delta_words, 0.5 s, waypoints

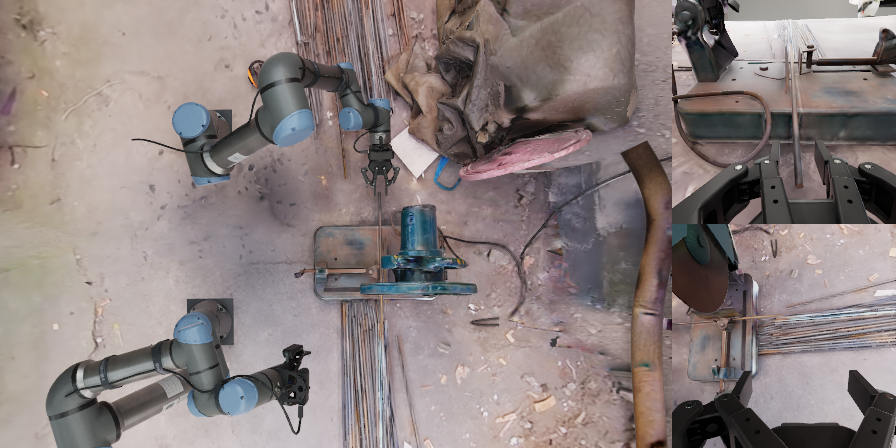R -124 1464 -368, 45 89 -2, -2 -1 -100, 87. L 95 1903 144, 3 31 -95, -100 0 -3, 34. Camera 2009, -3 100 2, 100 3 0

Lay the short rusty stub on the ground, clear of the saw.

L left 1 down 27 near 90 cw 1 tipleft 1 close 1
